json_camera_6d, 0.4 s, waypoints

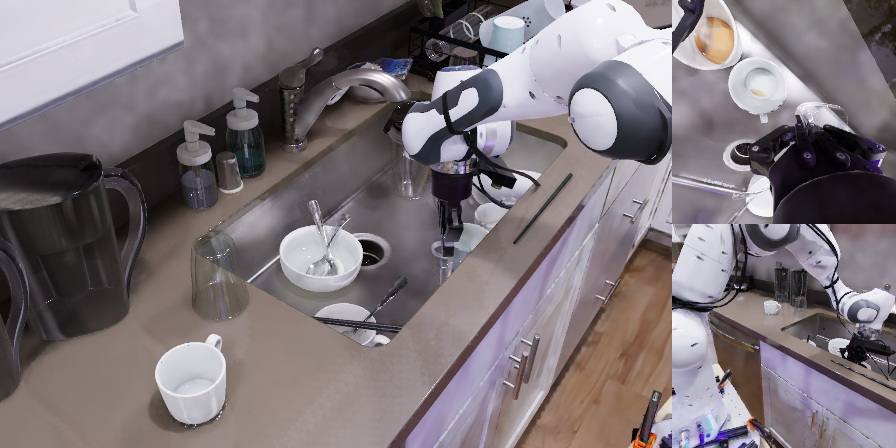R 209 47 1324, 2 90 44, 4 44 -90, 5. Camera 768, 0 -78 -62
{"arm": {"position": [0.209, 0.047, 1.324], "rotation": [0.999, -0.033, 0.029, 0.041, 0.444, -0.895], "gripper": 0.005}}

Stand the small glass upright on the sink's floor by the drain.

{"arm": {"position": [0.200, 0.001, 1.328], "rotation": [0.716, 0.426, -0.553, -0.687, 0.291, -0.666], "gripper": 0.000}}
